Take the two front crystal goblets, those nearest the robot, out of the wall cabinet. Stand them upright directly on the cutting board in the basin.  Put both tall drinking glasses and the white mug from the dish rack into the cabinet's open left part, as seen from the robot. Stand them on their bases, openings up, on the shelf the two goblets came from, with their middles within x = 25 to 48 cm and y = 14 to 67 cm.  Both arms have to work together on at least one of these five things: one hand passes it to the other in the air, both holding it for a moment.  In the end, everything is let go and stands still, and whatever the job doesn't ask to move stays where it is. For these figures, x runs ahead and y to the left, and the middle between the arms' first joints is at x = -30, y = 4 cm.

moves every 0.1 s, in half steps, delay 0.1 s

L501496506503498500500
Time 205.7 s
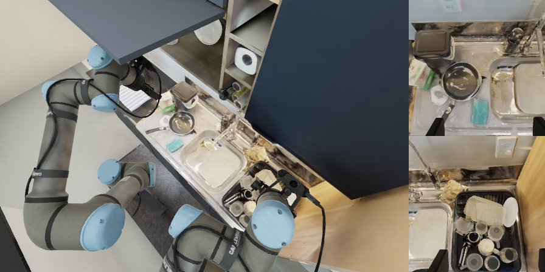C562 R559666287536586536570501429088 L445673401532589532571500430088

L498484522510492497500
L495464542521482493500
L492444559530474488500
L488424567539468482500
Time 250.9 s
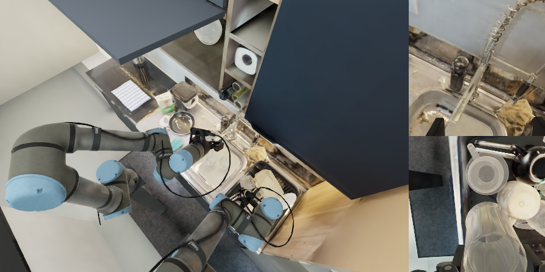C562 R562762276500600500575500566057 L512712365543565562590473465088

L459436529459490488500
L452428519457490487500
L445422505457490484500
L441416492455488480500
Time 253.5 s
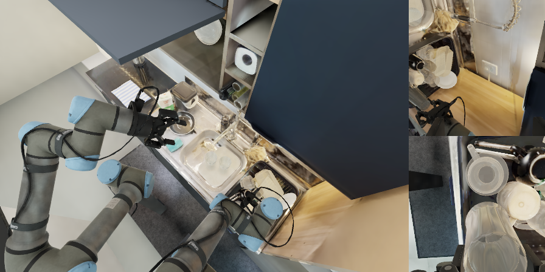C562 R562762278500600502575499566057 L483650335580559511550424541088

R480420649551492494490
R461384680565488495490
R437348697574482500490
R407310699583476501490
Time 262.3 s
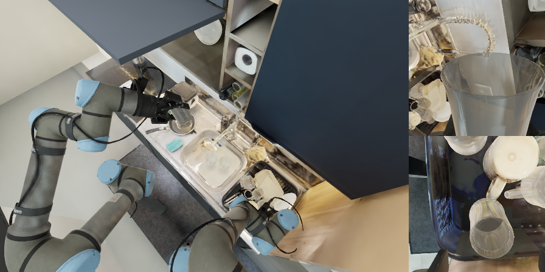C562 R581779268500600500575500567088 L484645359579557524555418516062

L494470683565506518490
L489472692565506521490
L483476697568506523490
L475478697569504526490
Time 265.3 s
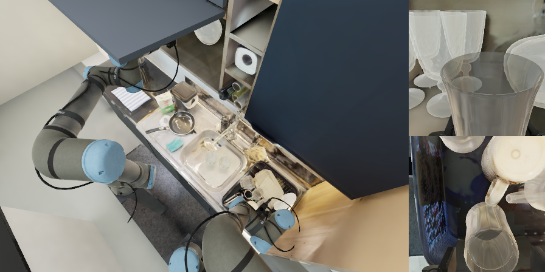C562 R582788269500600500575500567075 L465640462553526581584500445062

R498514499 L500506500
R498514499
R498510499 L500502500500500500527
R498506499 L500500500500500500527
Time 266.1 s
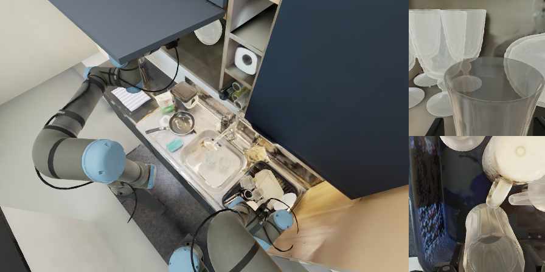C562 R581791269500600500575500567058 L465641462553526581584500445088

R500498500500500500460 L495498493
R500498500500500500460 L495498493
R500498500500500500460 L496498492
L496500492
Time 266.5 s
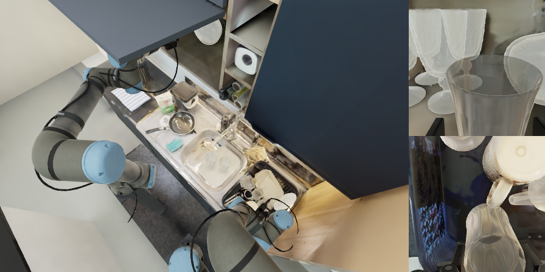C562 R581791269499600500575500567056 L464641461553526581584500445088

R497494498 L496500492
R493488492 L495500491
R491480488 L496500492
R493476489 L496500492
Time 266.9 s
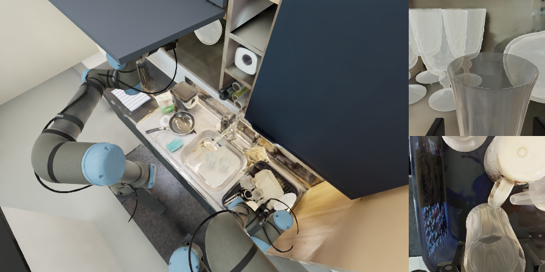C562 R581790269500600500575500567056 L463641460553526581584500445088

R496472489 L496500492
R496472489 L495498491
R497470490 L495498493
R498468496 L495500493
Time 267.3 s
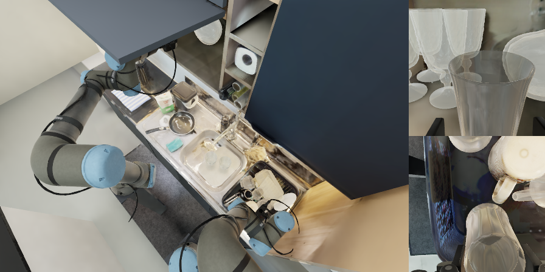C562 R580785267500600500575500567056 L462641459553526581584500445088

R501468498 L496500492
R503466500 L496500492
R503468500 L493492487
R502466501 L488486483
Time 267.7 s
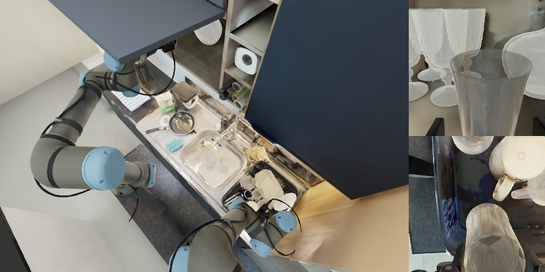C562 R579779267499600500575501567056 L462641458553526581584500445088

R502466501 L486480476
R502466501 L486480479
R502466501 L487480477
R502468501 L486480479
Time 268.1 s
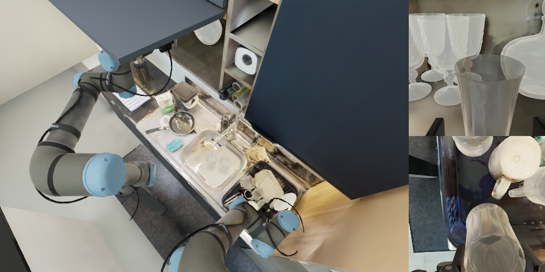C562 R579773266499600500575501567056 L459638454553526581584500445088

R502466501 L487478477
R502466501 L486480479
R502466501 L487480477
R502466501 L486480479
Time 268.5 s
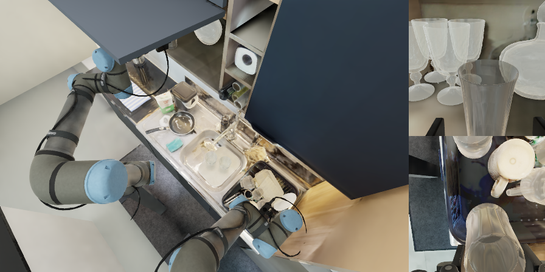C562 R579767266499600500575501567056 L457635450553526581584500445088

R502468501 L487480477
R502466501 L486480479
R502478501 L491484485
R502490501 L497492495
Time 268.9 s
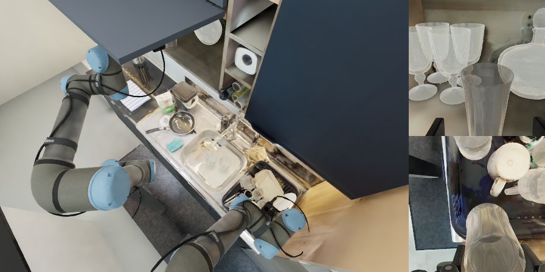C562 R579762267499600500575501567056 L454631446553526581584500445088

hold
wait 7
L504500495497502498500
L512502481492502494500
L527504463483504486500
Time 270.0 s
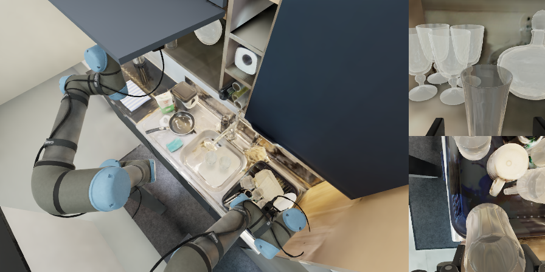C562 R579761267500600500575500567056 L454631445553526580584499445088

L541508441473504479500
L552512421464506472500
L561514400458504469500
L564518383450504466500
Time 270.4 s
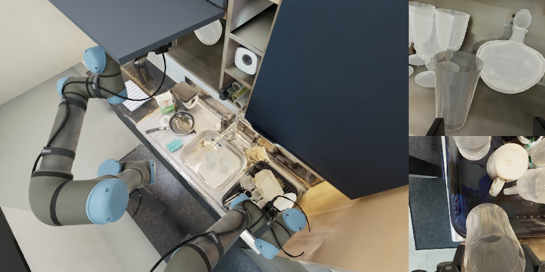C562 R579761267500600500575500567056 L462632434559532574580478445088

L568524365443504466500
L564526350436504465500
L562528337432502467500
L553528328431498468500
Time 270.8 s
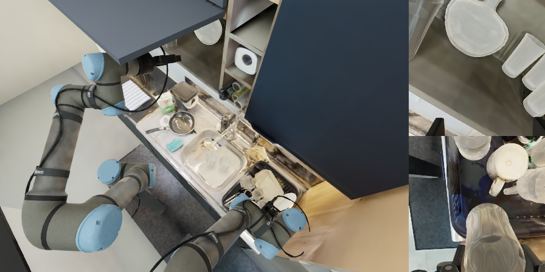C562 R580761267500600500575500567056 L474636409569543558571443458088

L545530322429496470500
L537532320429496474500
L527534323428496479500
L518534328432496483500
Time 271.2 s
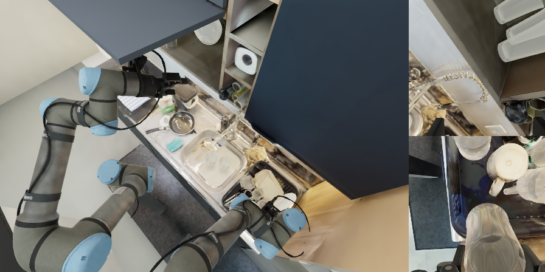C562 R580761267500600500575500567056 L482643373577553535557418497088

L509530339437494486500
L502530354443494491500
L498528374448494495500
L496520395460496496500
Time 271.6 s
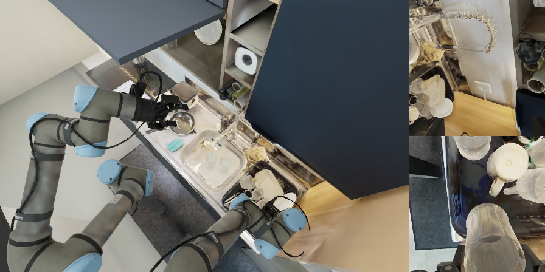C562 R580761267500600500575500567056 L483647349580557519552419526088

L496514421470496497500
L497508452481498498500
L499506479491498498500
L499504494
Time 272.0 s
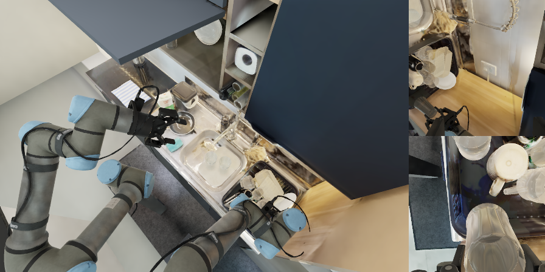C562 R580761267500600500575500567056 L483650335580558511550424541088

hold
hold
hold
R500494513504500498490
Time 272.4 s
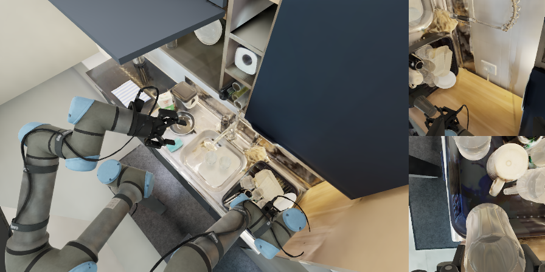C562 R580761267500600500575500567056 L483650335581558511549424542088

R499478550515500494490
R492450608531496489490
R478418661548492487490
R456384702563488488490
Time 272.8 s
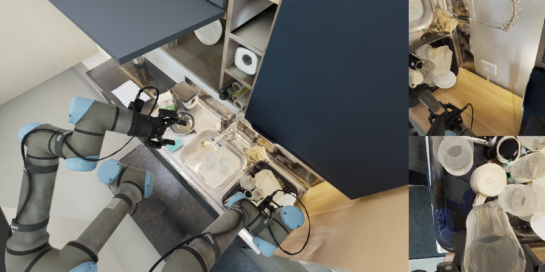C562 R579755279504599513573489567056 L483650335581558511549424542088

R426348724576482491490
R386314726583474494490
R414372639554482499490
R388354623554476502490
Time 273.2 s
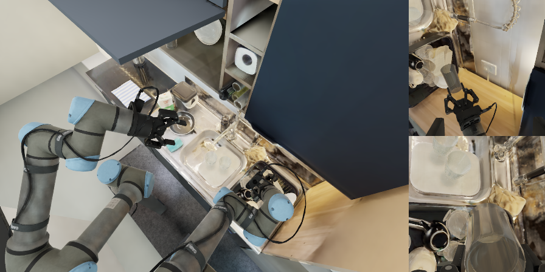C562 R565728318505583556564454562056 L483650335581558511549424542088

R351324615563468507490
R365340600558470504490
R352348562552466508490
R329332536554460509490
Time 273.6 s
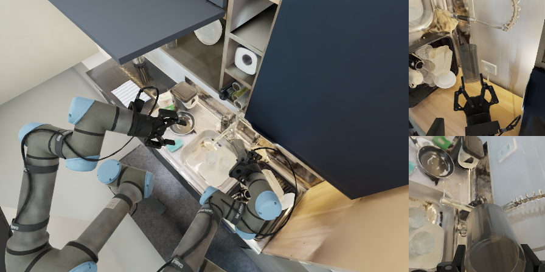C562 R541699337490557581556435552056 L483650335581558511549424542088

R348352528547464509490
R358372496539464508490
R356376476539462508490
R321350456548452510490
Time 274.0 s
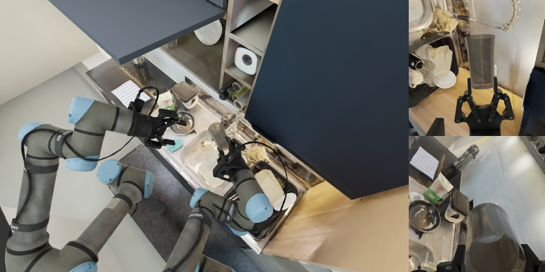C562 R515674341468532589548424544056 L483650335581558511549424542088

R369394450534462509490
R420440463519476505490
R465474483509490502490
R491494495
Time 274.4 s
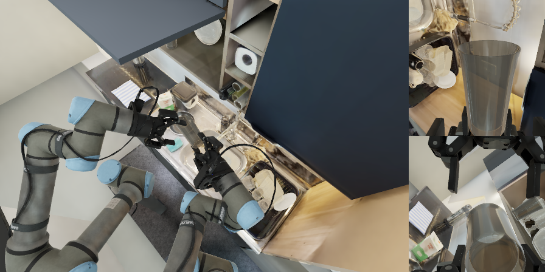C562 R493655333448512585543418538056 L483650335581558511549424542088

hold
hold
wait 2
R491494495
R483488492500498500490
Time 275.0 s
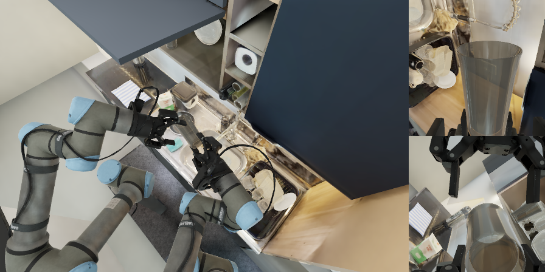C562 R492655333448512585543418538056 L483650335581558511549424542088

R477484490
R479484491
R477480490500498500490
R479480491
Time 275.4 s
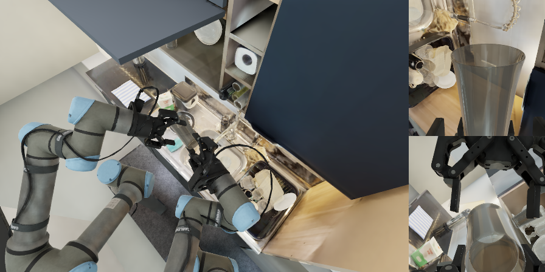C562 R488652331447512584542418538056 L483650335581558511549424542088

R477480490
R479480491
R480482490
R483484492
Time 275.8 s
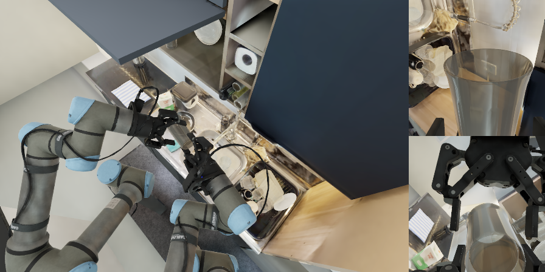C562 R484649330447512584542418539056 L483650335581558511549424542088

R487486495
R491488495
R496494499
R498496499
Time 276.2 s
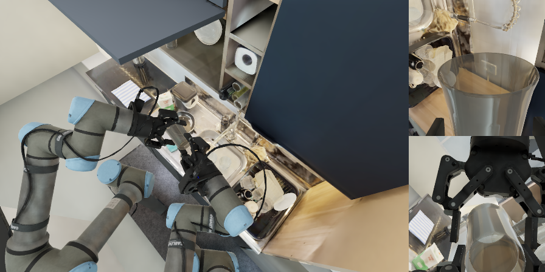C562 R482647328447512584542418539056 L483650335581558511549424542088

hold
hold
L500500500500500500460
L500498500500500500460
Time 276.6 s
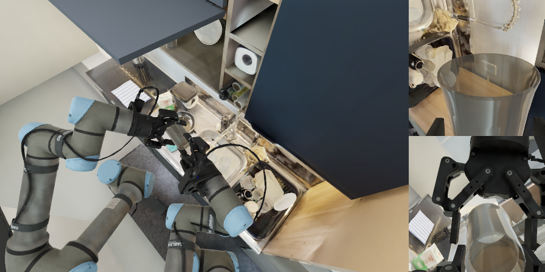C562 R482647328447512584542418539056 L483650335581558511549424542088

L500498500500500500460
L500498500500500500460
L502498501500502500460
L502498501500502500460
